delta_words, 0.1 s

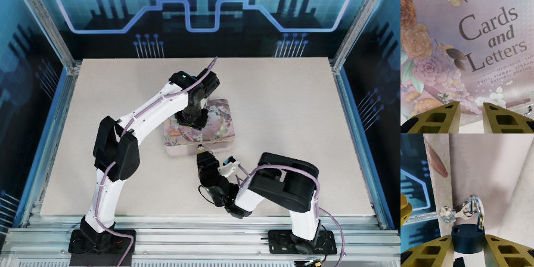R -7 901 433, -34 30 89, 10 95 -28, 23. L -33 836 516, 1 99 13, 95 3 -30, 19. Camera 967, -1 86 50, 100 1 0

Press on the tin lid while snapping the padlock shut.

R right 0 tipaway 0 close 23 L right 4 down 16 near 3 tipnear 3 cw 1 open 1
